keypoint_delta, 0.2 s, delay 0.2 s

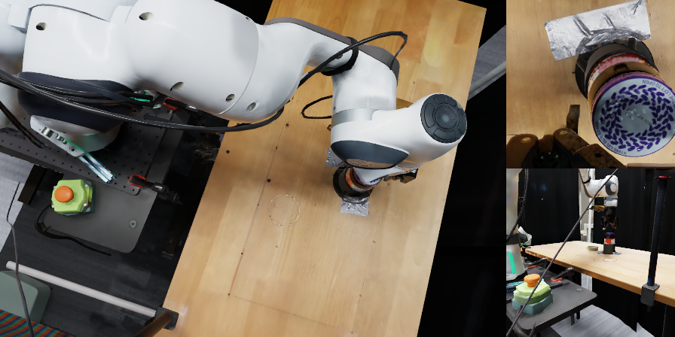R 255 813 180, 0 100 1, 93 0 -37, 79. Camera 949, 0 98 22, 100 0 0

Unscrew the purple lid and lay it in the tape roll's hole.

R501501500537501483464500512
